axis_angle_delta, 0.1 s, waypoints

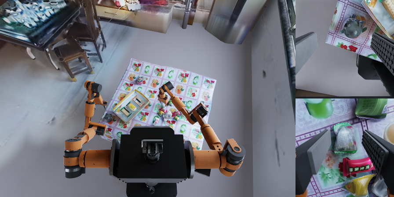R 582 -115 34, 17 -13 -98, -58 -81 0, 45. L 453 408 209, -2 1 -100, 1 -100 -1, 72. Camera -143 2 1418, 49 2 -87, 1 -100 -2

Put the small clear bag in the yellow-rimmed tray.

right position: -0.1 0.0 -0.3; rotation: 0.29 0.07 0.96 0.5; gripper: 4.6
